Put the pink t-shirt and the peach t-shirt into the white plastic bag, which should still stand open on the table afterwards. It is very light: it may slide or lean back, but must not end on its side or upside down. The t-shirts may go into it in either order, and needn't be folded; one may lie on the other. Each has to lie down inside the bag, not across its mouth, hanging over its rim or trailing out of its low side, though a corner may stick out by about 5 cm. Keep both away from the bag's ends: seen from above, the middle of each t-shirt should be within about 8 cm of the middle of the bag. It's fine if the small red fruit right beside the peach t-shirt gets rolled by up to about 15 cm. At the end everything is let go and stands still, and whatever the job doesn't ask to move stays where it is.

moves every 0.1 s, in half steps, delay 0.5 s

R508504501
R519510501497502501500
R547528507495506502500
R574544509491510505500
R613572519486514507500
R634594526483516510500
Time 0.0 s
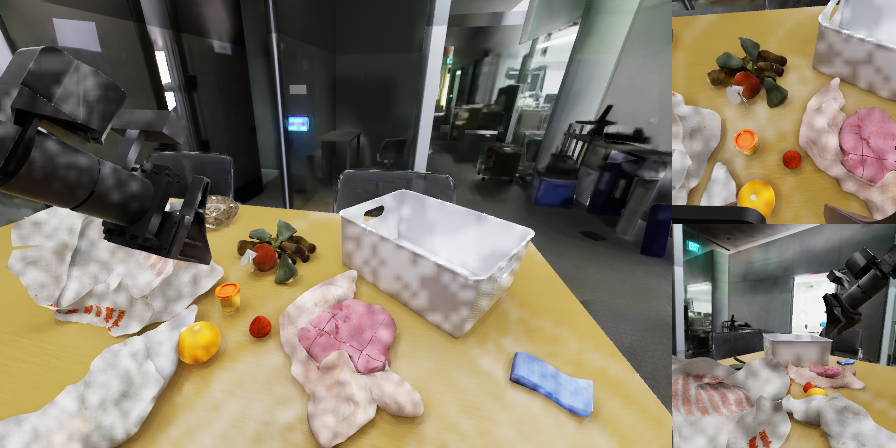C527 R449556331529566570591503459074

R653608529480516511500
R657608529482516512500
R655598528485514509500
R651582529489514506500
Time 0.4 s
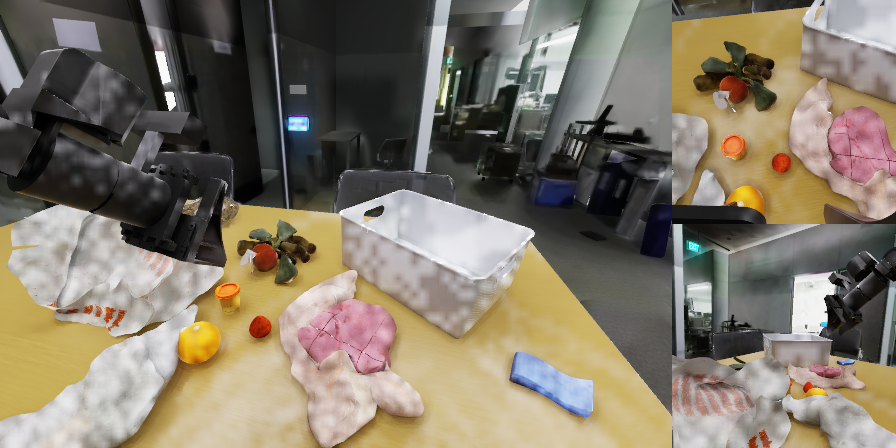C527 R457557331533566568588504453074

R626564525492510503500
R606554521494508504500
R567542511494504504500
R540532504493502506500
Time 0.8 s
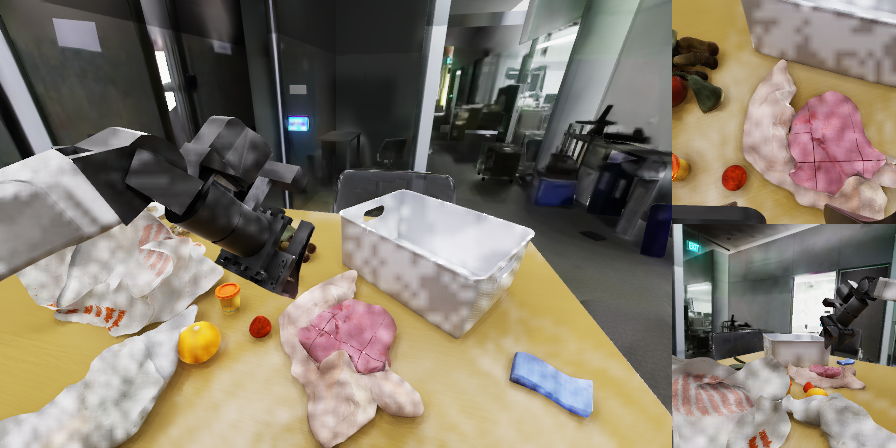C527 R481574334536575555581504441074

R512526496493500506500
R502522496493498506500
R497524492492498508500
R497524492492498508500
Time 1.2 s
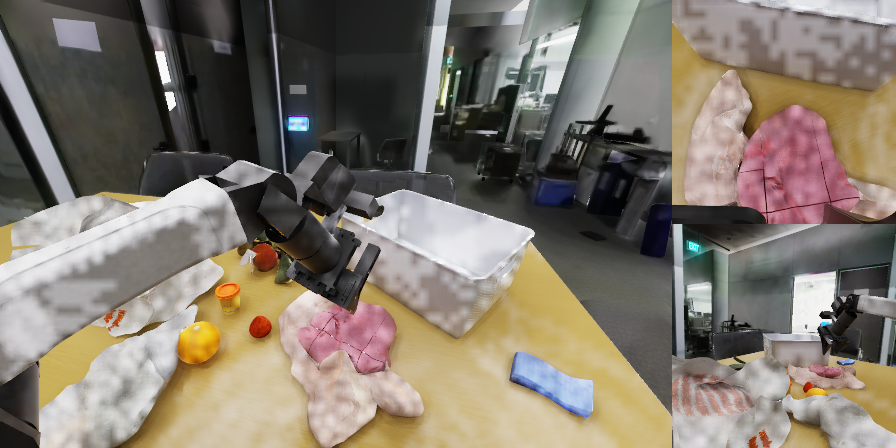C527 R501583337539578549576503435074

R497524492492498508500
R497526492492498508500
R499524493493498506500
R498518495496498505500
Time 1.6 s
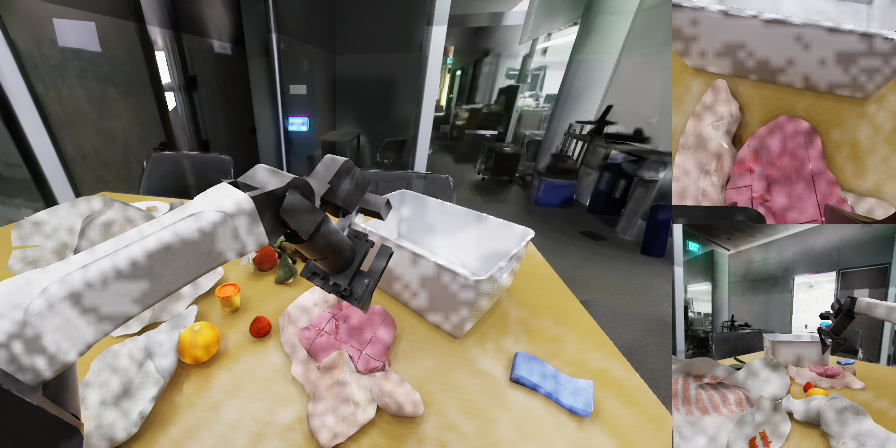C527 R506584339541577549575503433074

R499508497
R498504499
hold
hold
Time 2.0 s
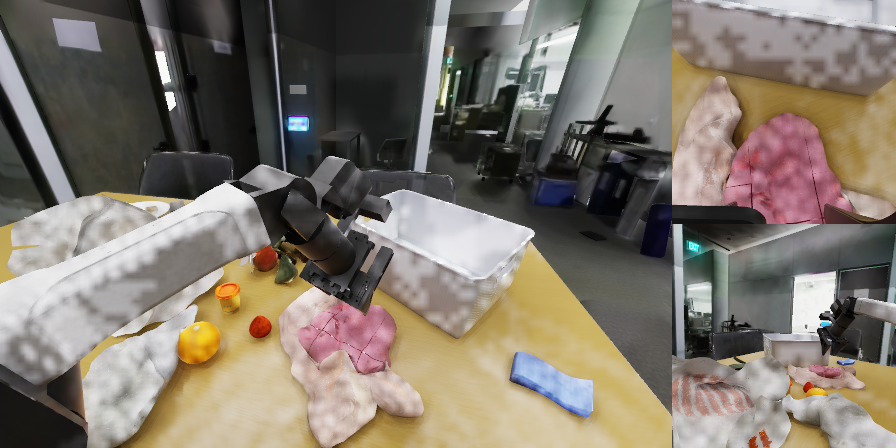C527 R506585338539579548575503434074

R502510501497502501500
R503518503
R506538507494504504500
R510556513491506507500
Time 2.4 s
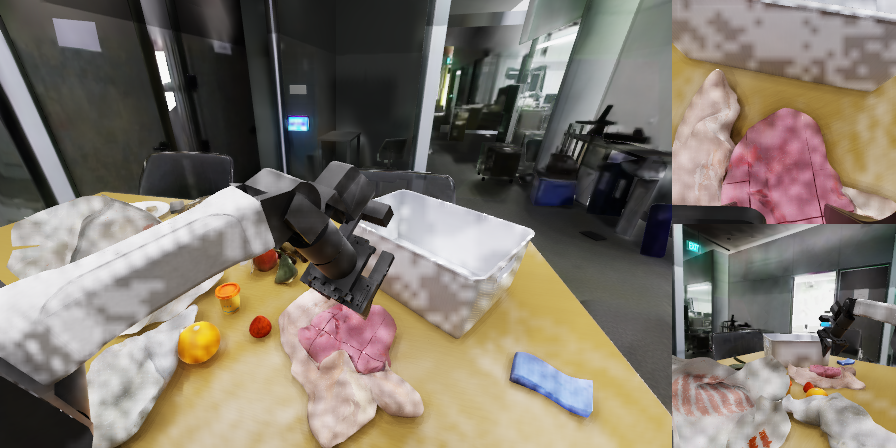C527 R506586338538580547575503434074

R515572517488506508500
R516580520488508508500
R514564514491508505500
R510544513494508504500
R507526514497506501500
R505520513
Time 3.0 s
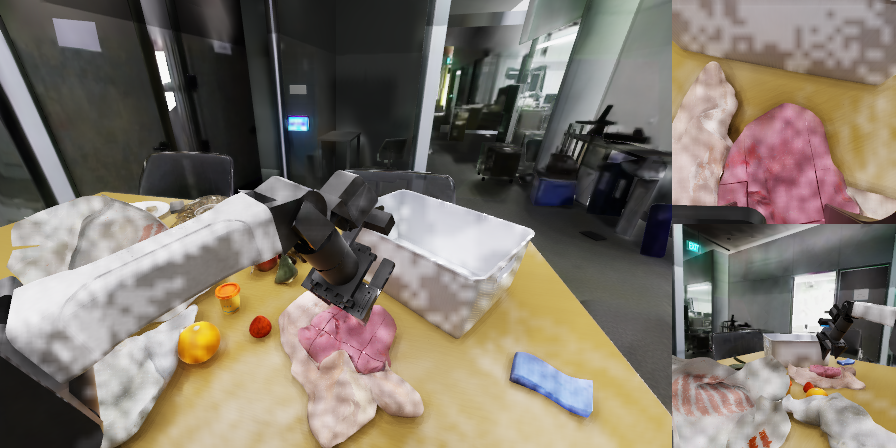C527 R506592338535582544575504434074

R505508513
R505502513
R504502512502504496460
R504500512502504496460
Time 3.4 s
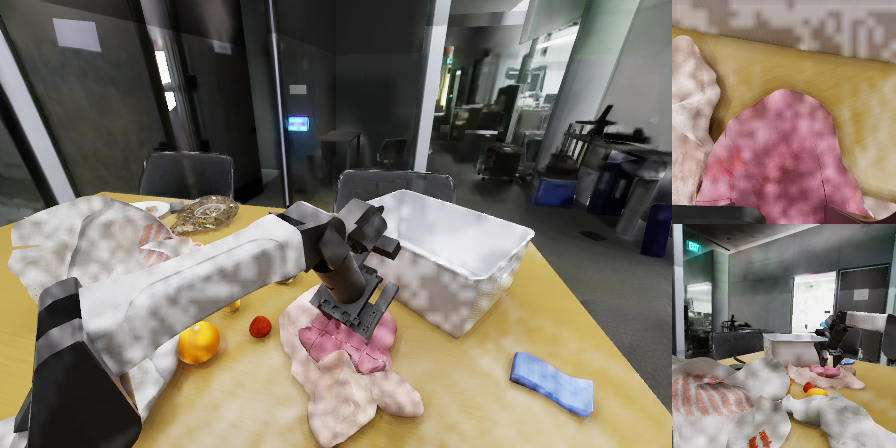C527 R507603339531587538574504433074

R501504509499504497460
R496522500494504504460
R493526497491504505474
R493526495491504505476
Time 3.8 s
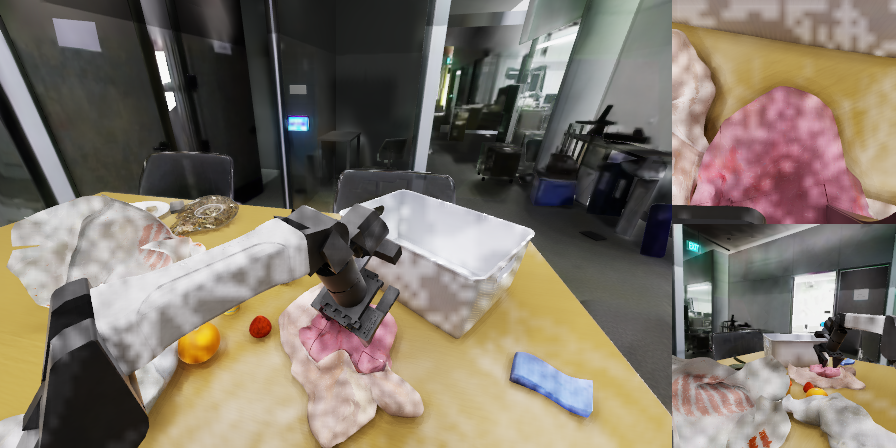C527 R508604339530587538574504432068

R494526493491502505477
R494526493491502505477
R494518493494502504490
R494512493495502502490
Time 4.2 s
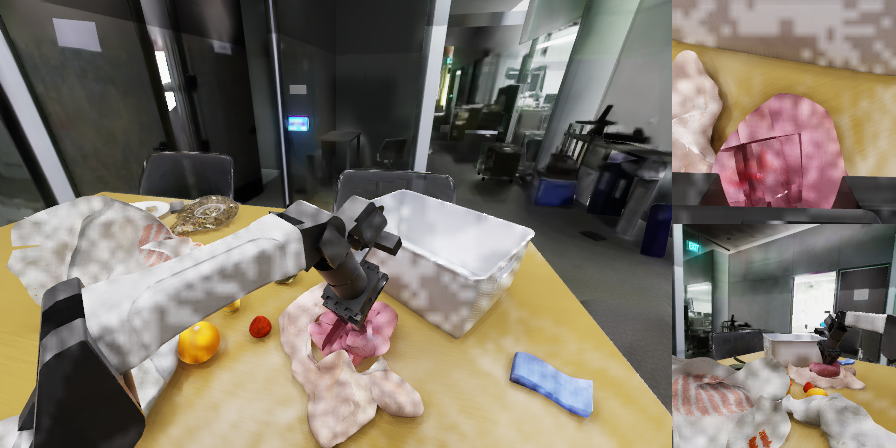C527 R509601341533585541574504432023

R492488492501502498490
R491462490505502493490
R485422489514502486490
R483386489521500481480
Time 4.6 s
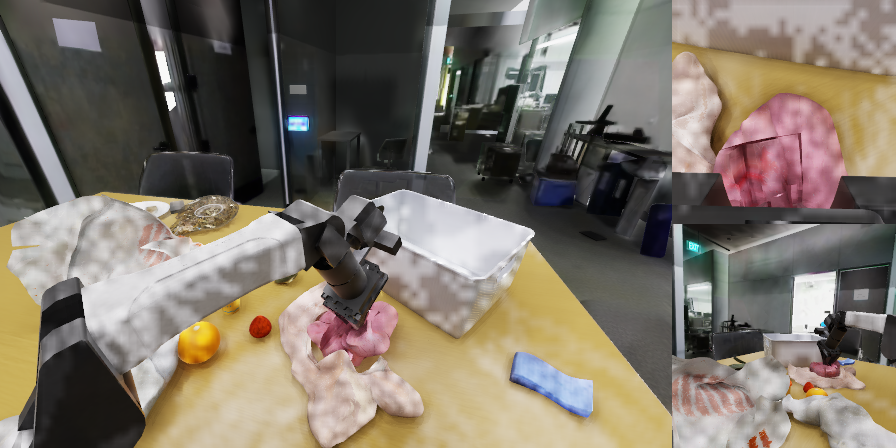C527 R509601341534585541573504432023

R473352497529500473490
R469316507538500466492
R454302516541498465492
R445304522541498463492
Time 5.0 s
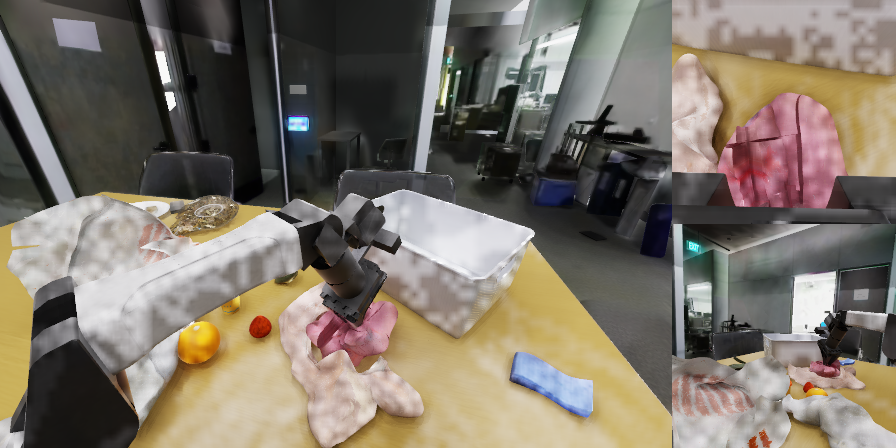C527 R509600341535584541573504431020

R446334525537498470492
R449358524532500475492
R467384517526502479492
R480404507523504481492
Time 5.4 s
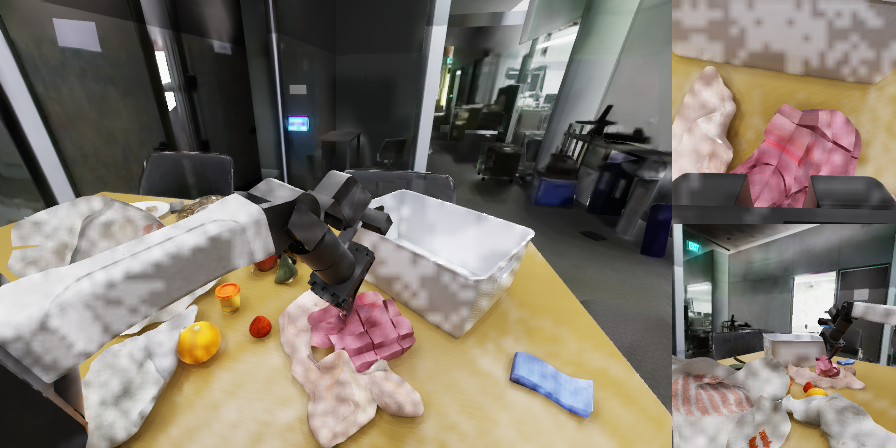C527 R504587339540579546573503431008

R490416498520504483492
R493422495520504484492
R496424494520502484492
R495426496519502486492
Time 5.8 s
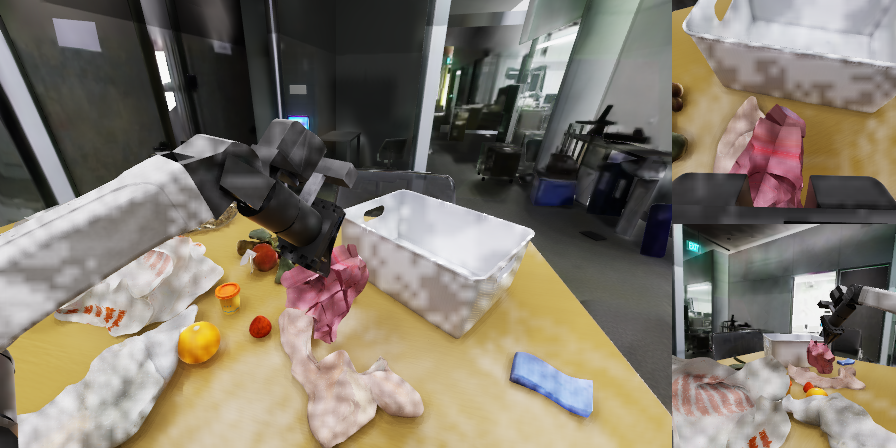C527 R495571343545570556575504434008

R495430496517502485492
R497430497517502485492
R496434498516500487492
R497446501514500488492
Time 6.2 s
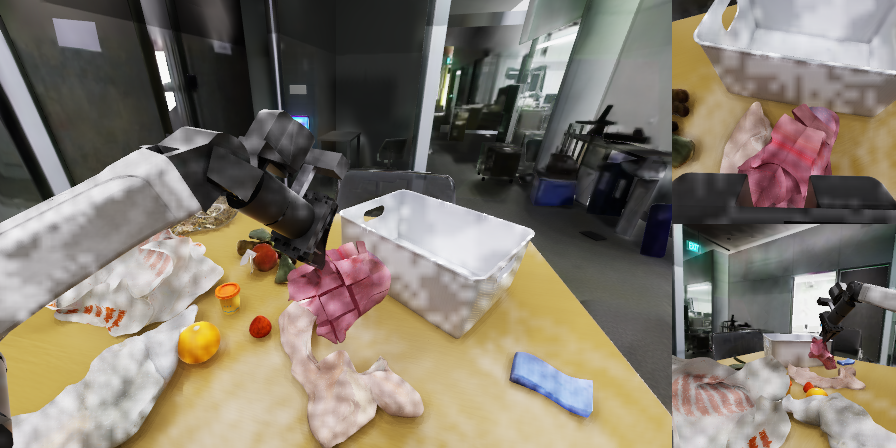C527 R494569344547568556575503434008

R500468504509500493492
R502492505
R502508505
R503514503
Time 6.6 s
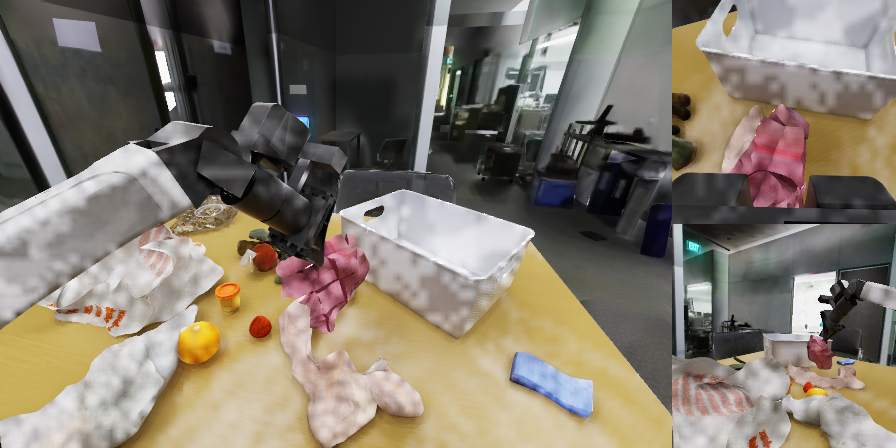C527 R494566343549566558574503433008

R503514503
R501516503
R501516503
R501518503
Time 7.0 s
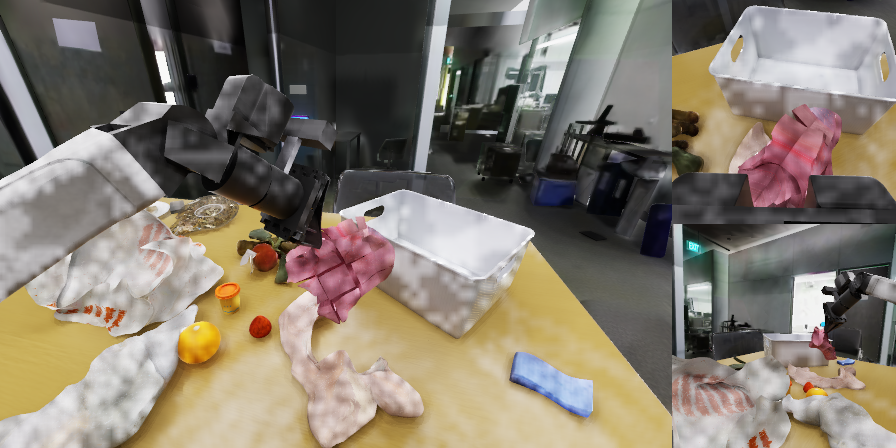C527 R493559343552559562574504433007

R501516503
R500512500
R498506499
R497502497
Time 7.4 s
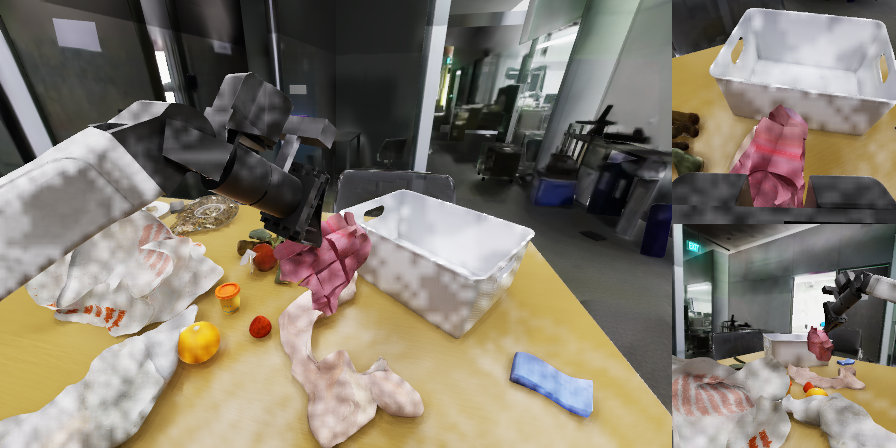C527 R493558343553559562574504433007

R497502497
hold
hold
hold
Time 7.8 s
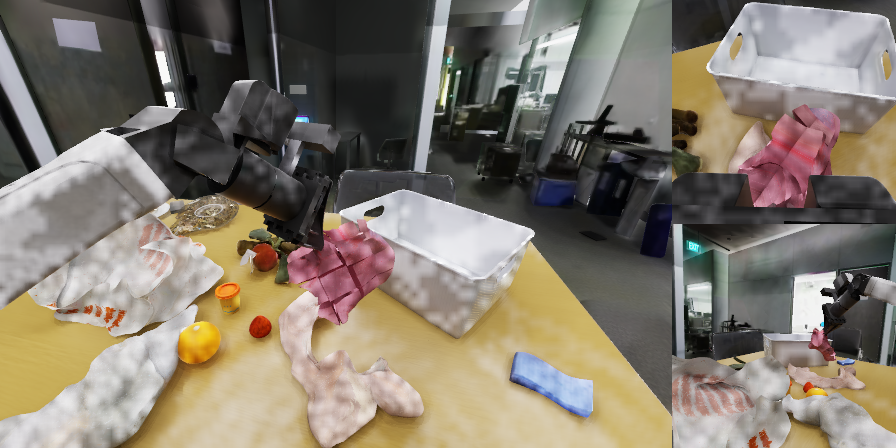C527 R494560344552560561574504433007

hold
hold
hold
hold
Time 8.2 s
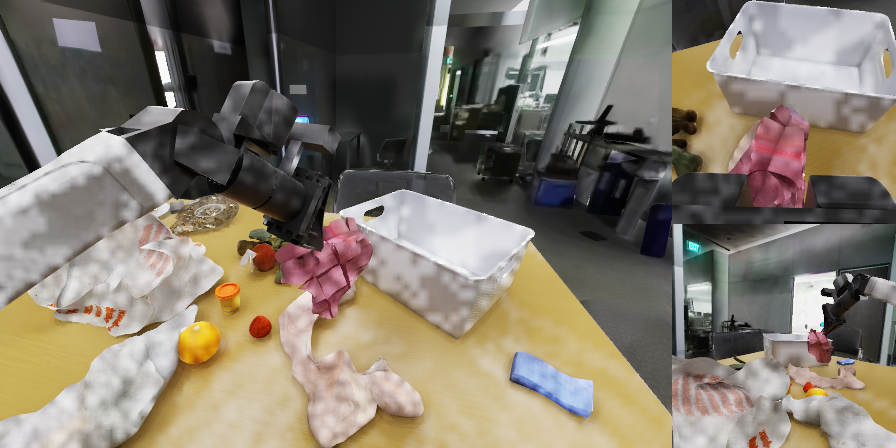C527 R494560344552560561574504433007

R493494501501498498492
R485490505503496499492
R462474512508490497492
R443460517511486494492
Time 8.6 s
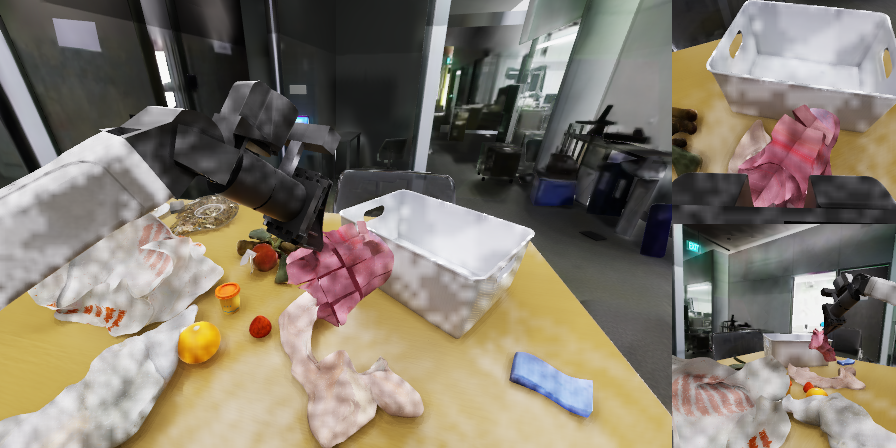C527 R494560343552560561574504433007

R413432526520478489492
R392404535529472484492
R373384544538466481492
R364376549543464481492
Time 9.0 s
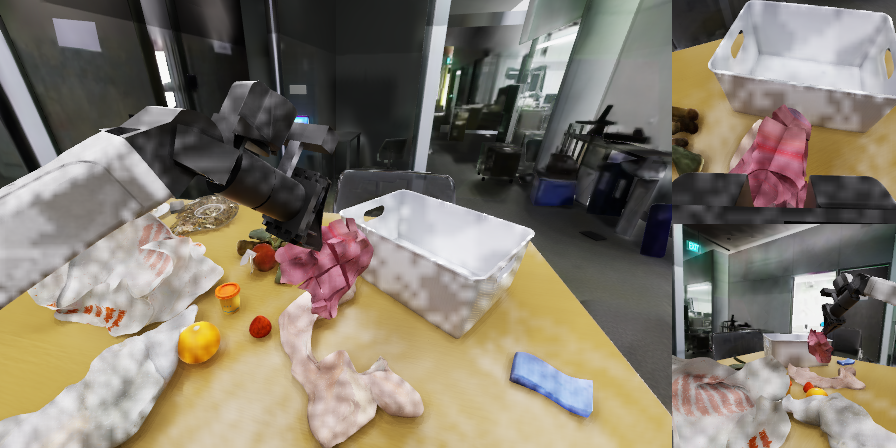C527 R493560344551560561575504434007

R360386554541460485492
R361396557540458488492
R359412558536456491492
R354420558535454493492
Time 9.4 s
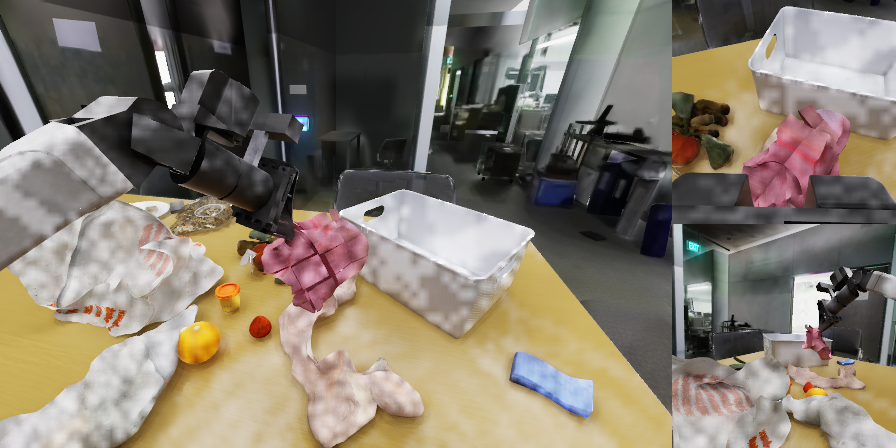C527 R479555348545557569582504443007

R349426556535450495492
R345428554535446495492
R343438553534442497492
R340446555533438499492
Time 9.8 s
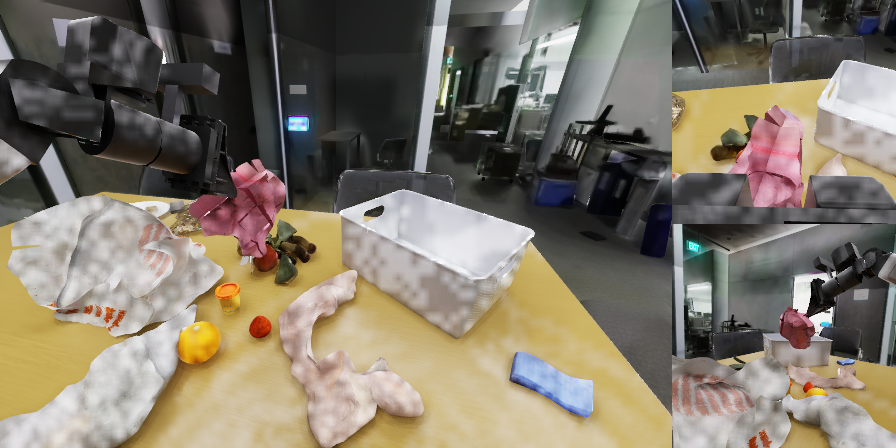C527 R456541357530541586593506464007

R336460559530436500492
R334474565526434500492
R341504568516434498492
R352524564509438495492
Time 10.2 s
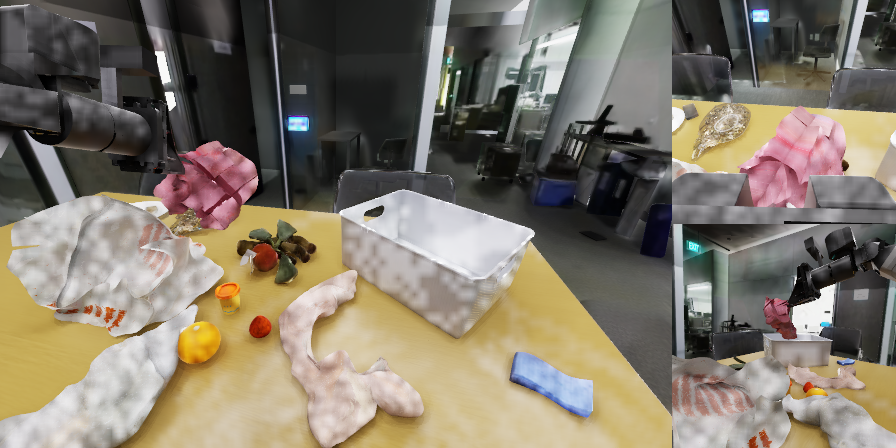C527 R431534367505529595599508492007

R380540549502448490492
R401548534497456486492
R434552518494468484492
R459558509487478484492
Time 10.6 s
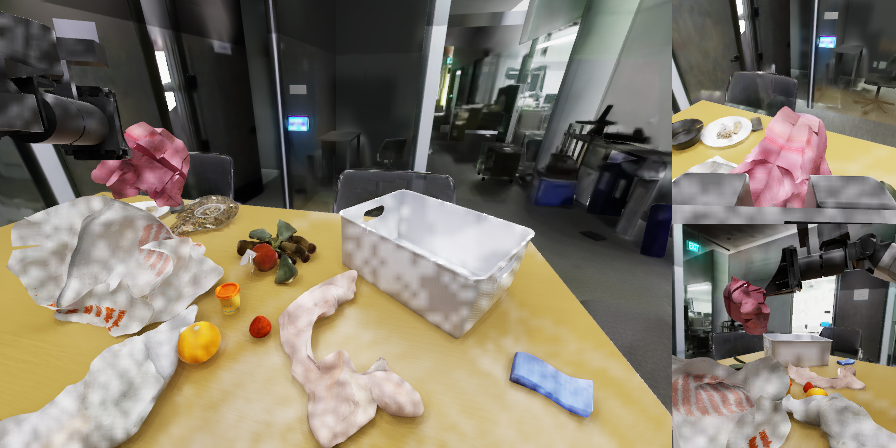C527 R405530375473518595596510525007

R482550501486486486492
R493538501490492487492
R496522498495494491492
R496510498500496496492
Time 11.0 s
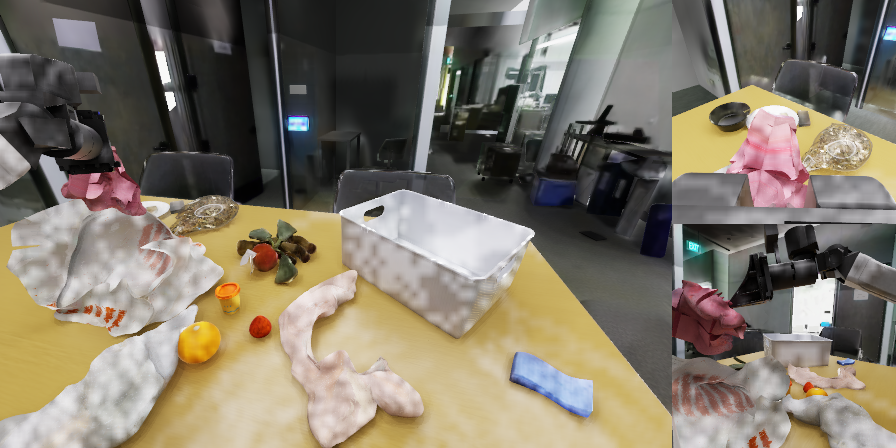C527 R385540384451523584587508549007

hold
R497500503
R497500503
R497500503
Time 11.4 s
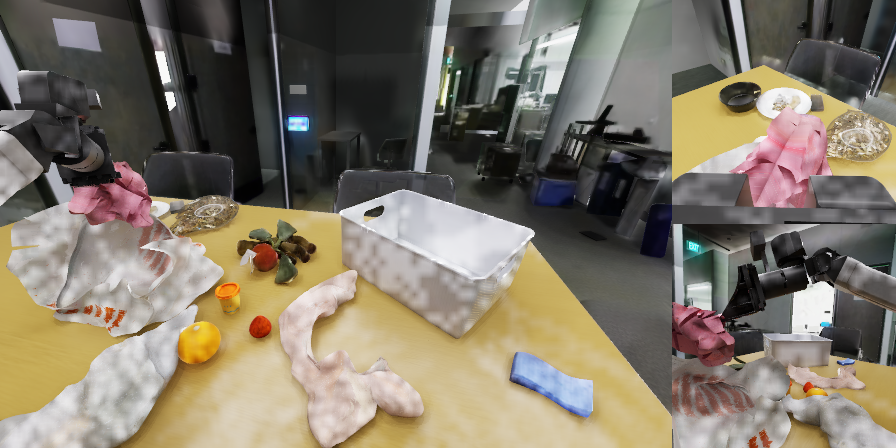C527 R382547385447532579584507554007

hold
hold
R498498504
R499494502
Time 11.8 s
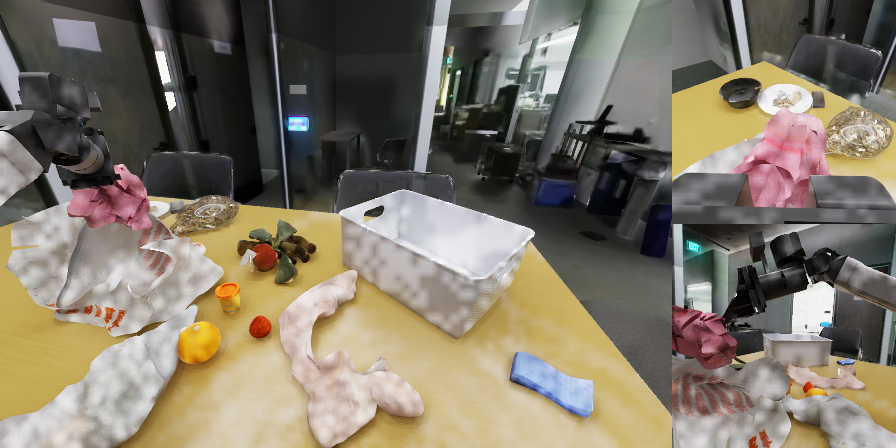C527 R382548384447533578584507554007

R499494502
R499496502
hold
hold
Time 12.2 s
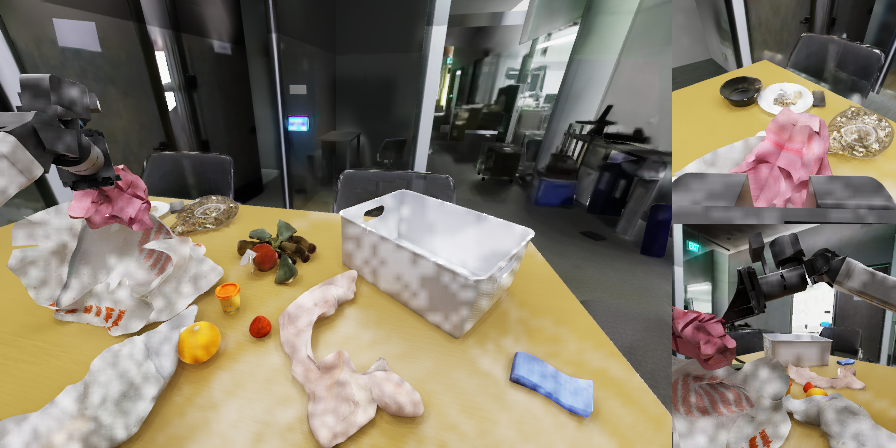C527 R382548384447534578584506555007

hold
hold
hold
R499504493497500497492
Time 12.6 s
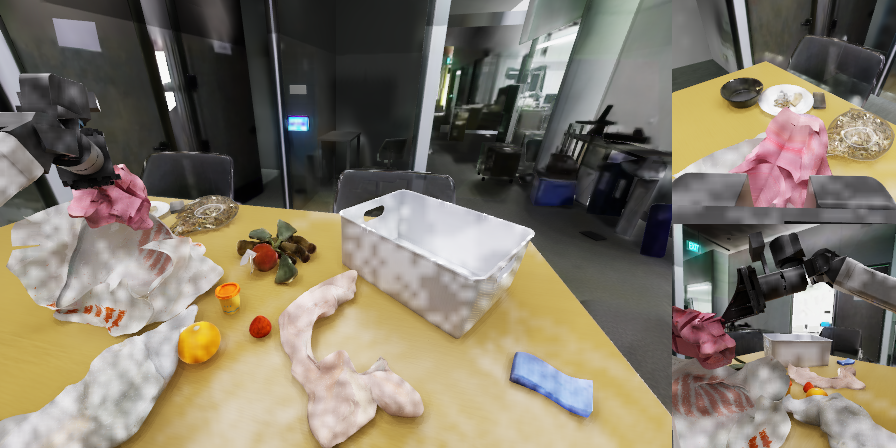C527 R382548385446533578583506555007

R498508484495498496492
R497522466487498490492
R497538451478496484492
R497566440470496479492
R500584439463498474492
R507602457461500473492
R512614477461502473492
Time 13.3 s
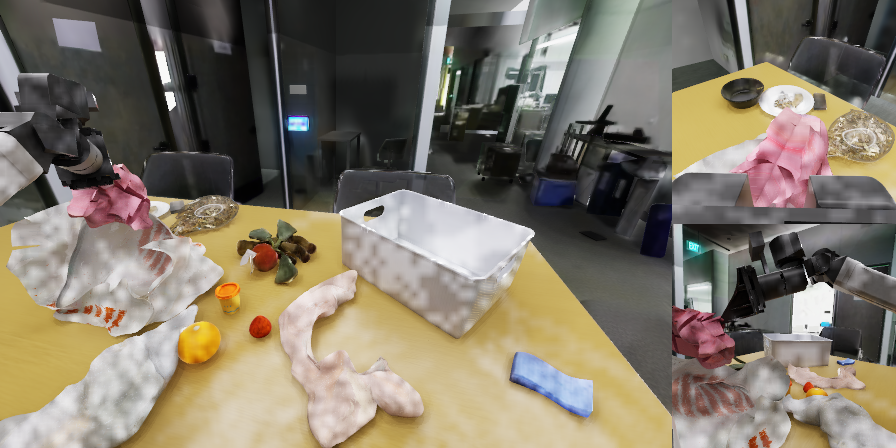C527 R381548385446533577583505556007

R517626505465502475492
R518642525467504475492
R518636529470504479492
R517620527474504480492
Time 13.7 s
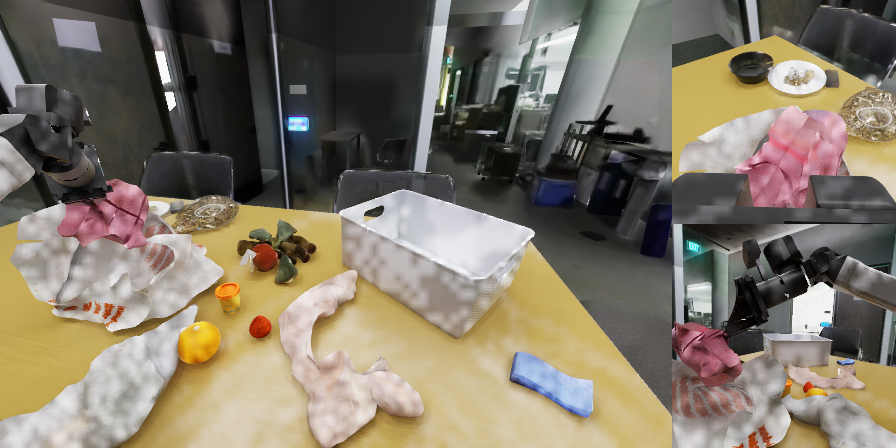C527 R378556379446546571581505559007

R515592517479502483492
R514574512485502485492
R512548503488502488492
R512530498491502490492
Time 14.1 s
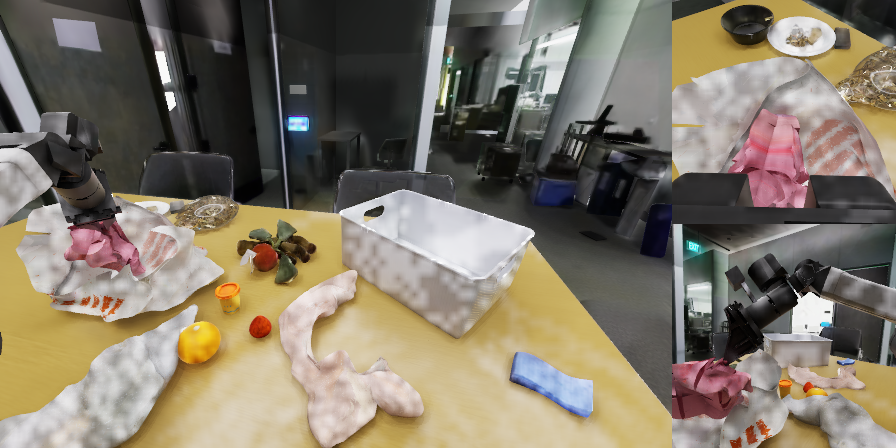C527 R379572380451560563581505558007

R509522495492504492530
R509518493492504494530
R509518493492504494526
R509518493492504494505
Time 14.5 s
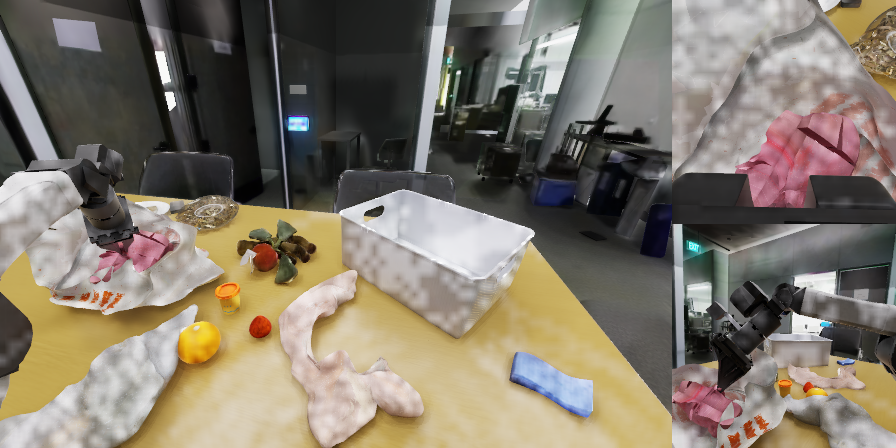C527 R380586384455569557581505558007

R509516493492504494500
R509518493492502494500
R507516494493502497500
R505512493494502498500
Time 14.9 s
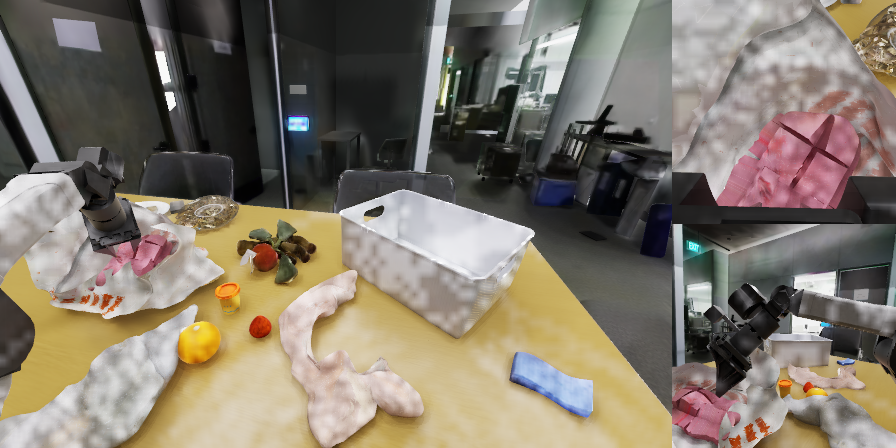C527 R380587385456570557581504558035

R502506494
R502502496
hold
hold
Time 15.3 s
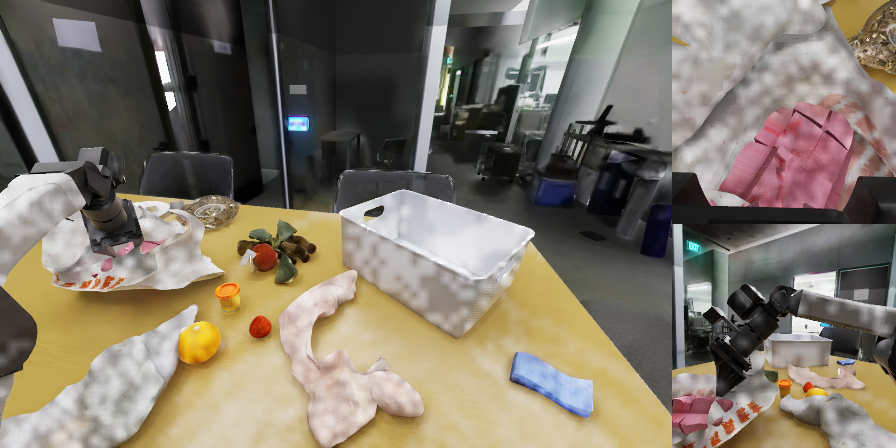C527 R381588385458571556582503557037

hold
hold
hold
hold
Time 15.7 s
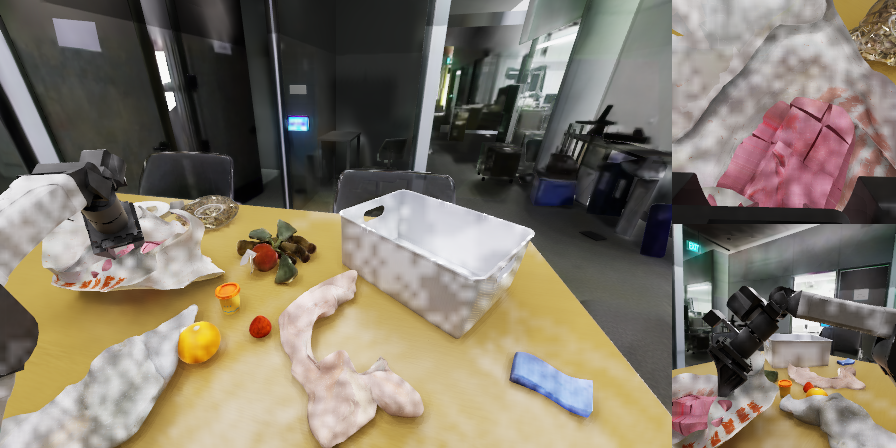C527 R381589384459572555582503557037

R499494502
R499492502
R500482500504502502500
R500474500507506503500
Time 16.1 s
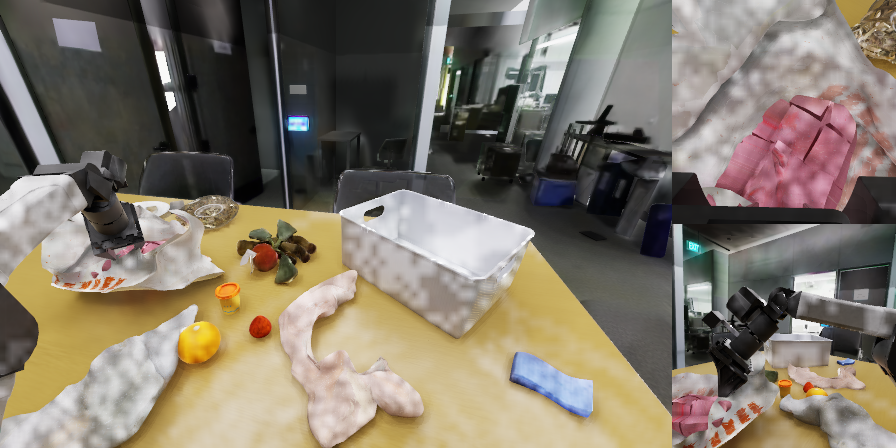C527 R381590384459573555582504556037

R503442497515516506512
R506410492522526509512
R521362485533538509519
R536328482542548509511
R567328470540550502516
